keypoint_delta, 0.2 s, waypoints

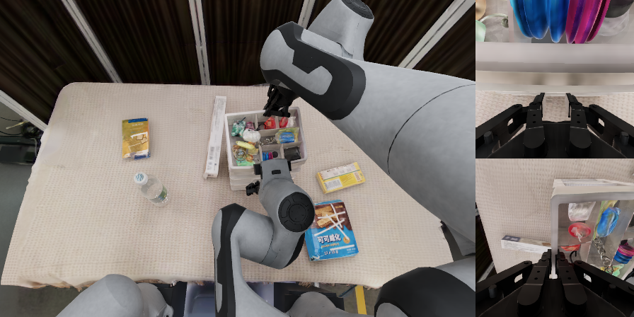R 92 610 389, -34 94 -3, 12 1 -99, 5. L 91 761 220, -6 90 42, 99 1 13, 31. Camera 849, 1 93 37, 100 -1 0

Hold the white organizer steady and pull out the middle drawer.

R498510499500499490499499500 L499498499507501496498502496
